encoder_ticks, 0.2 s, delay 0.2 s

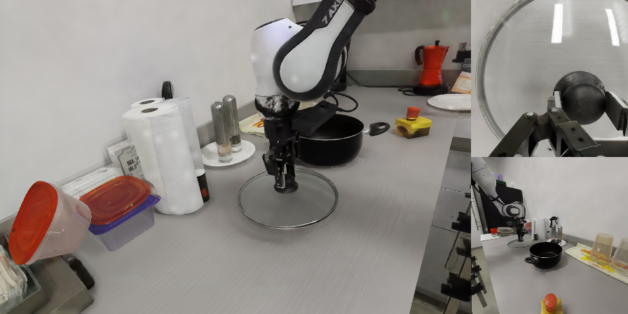R joints 12 26 -1 -119 1 142 12, 560 116 94, -7 0 -100, -1 100 0, 45. Camera 273 594 441, 61 -66 -44, -77 -63 -12
2190,2343,2035,691,2057,3660,2187,45

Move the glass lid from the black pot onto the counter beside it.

2187,2395,2037,713,2063,3701,2186,4
